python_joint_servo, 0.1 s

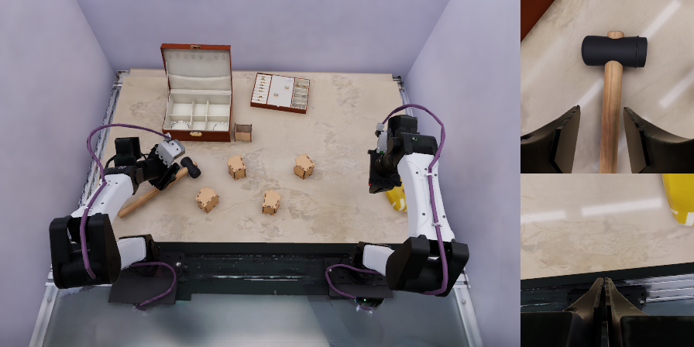R joints -6 68 63 -71 0 0, 198 -321 158, 24 -2 -97, -9 -100 -1, 2. L joints 7 67 30 -16 29 46, 276 276 62, 58 -42 -70, -70 -70 -16, 45. Camera -193 -7 960, 47 0 -88, 3 -100 2
right.servo_j([-0.100, 1.185, 1.102, -1.232, -0.006, -0.008])
right.gripper.move(0.002)
left.servo_j([0.115, 1.165, 0.520, -0.275, 0.510, 0.803])
left.gripper.move(0.045)

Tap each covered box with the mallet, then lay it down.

left.servo_j([-0.128, 1.201, 0.684, -0.485, 0.057, 0.704])
left.gripper.move(0.046)
